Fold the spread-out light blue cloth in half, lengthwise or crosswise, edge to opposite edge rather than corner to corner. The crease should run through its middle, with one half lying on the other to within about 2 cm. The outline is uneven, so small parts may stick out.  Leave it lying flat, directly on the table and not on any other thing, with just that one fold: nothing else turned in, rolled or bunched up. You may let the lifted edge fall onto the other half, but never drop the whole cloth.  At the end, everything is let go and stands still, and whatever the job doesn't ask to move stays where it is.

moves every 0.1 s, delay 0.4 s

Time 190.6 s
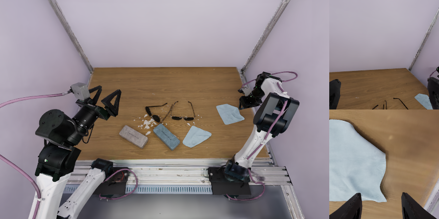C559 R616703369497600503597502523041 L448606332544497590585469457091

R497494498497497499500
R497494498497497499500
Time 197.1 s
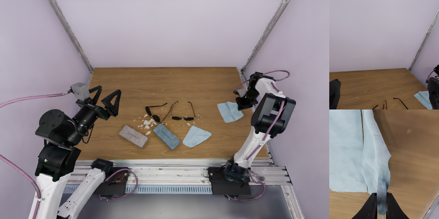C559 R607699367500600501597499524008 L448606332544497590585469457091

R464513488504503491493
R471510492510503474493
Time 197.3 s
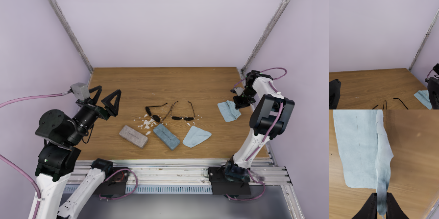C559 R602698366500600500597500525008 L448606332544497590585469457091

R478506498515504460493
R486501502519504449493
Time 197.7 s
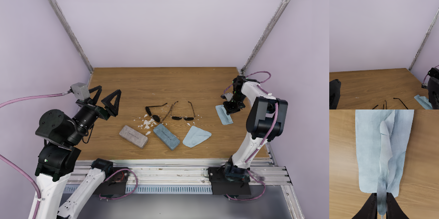C559 R589705359506600496596495527008 L448606332544497590585469457091

R485502498516509470493
R480503494512509482493
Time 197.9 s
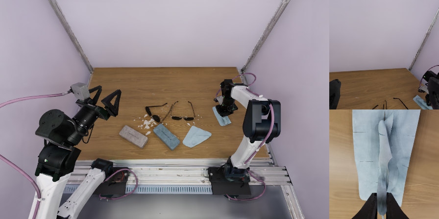C559 R582706358528596502591473531008 L448606332544497590585469457091

R476503491509508489493
R479499492507506493493
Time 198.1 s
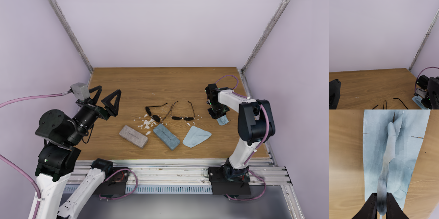C559 R578707358549587510582451530008 L448606332544497590585469457091

R484497494505506495493
R496494496504505496493
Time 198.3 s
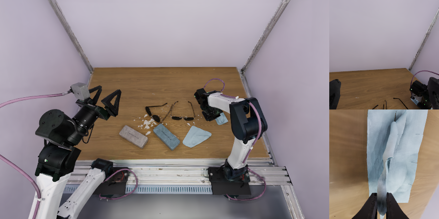C559 R573709358557581513577442525008 L448606332544497590585469457091

R504493497503504496493
R507492497502503496493
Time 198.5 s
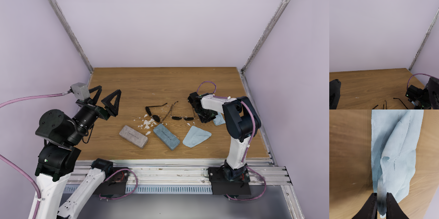C559 R568711356559580514576440523008 L448606332544497590585469457091

R507492497501502496493
R507492497501502496493
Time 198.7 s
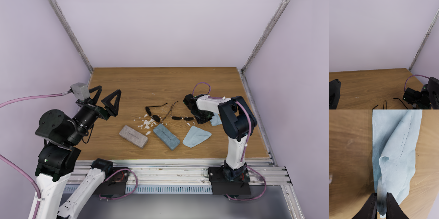C559 R565712356559579515576439521008 L448606332544497590585469457091

R507492498501501496493
R506493499501501496493
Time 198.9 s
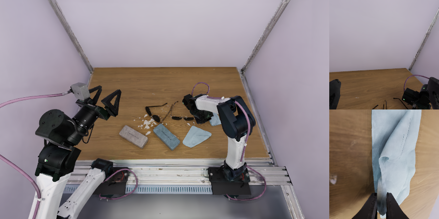C559 R565712356559579514577439519008 L448606332544497590585469457091

R504494500501501497493
R503495500
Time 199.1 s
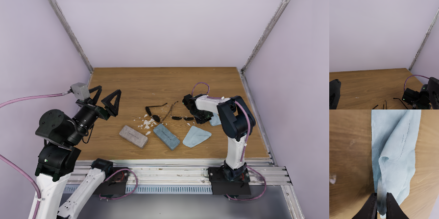C559 R565711356560579514577439519008 L448606332544497590585469457091

R501497501
R500498501
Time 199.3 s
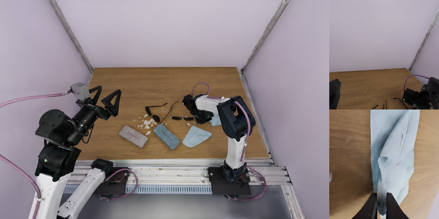C559 R566711355561578514576437519008 L448606332544497590585469457091

hold
hold
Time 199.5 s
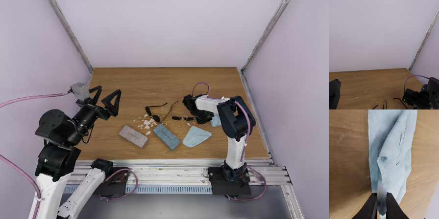C559 R567710355563577513575436518008 L448606332544497590585469457091

R499499501
hold
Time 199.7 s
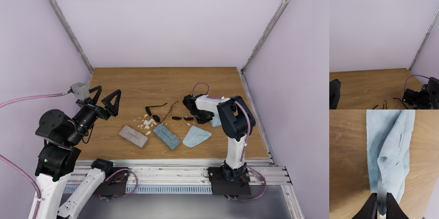C559 R567710355563576513574435518008 L448606332544497590585469457091

hold
hold
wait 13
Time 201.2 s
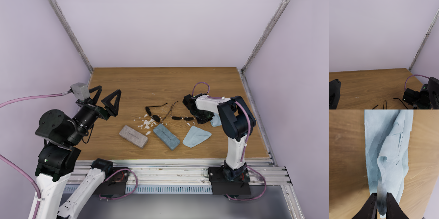C559 R567710355563577514575436518008 L448606332544497590585469457091

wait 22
R500500500500500500515
R499499500500500500515
R496496499500500500513
R493492499
R490481498499500506514
R489472495497500511514
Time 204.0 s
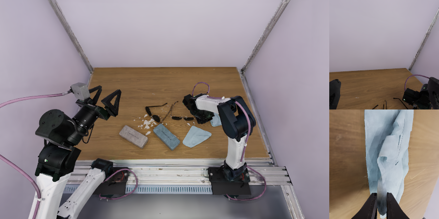C559 R567710355563577514575436518021 L448606332544497590585469457091

R494456494494500522510
R500445494491499529500
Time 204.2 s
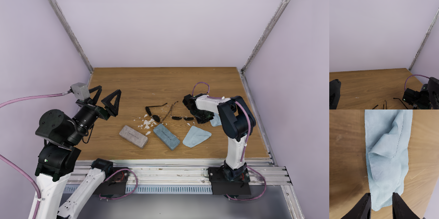C559 R566709356562577514575436517021 L448606332544497590585469457091

R511444495488499535500
R519448494485497537500
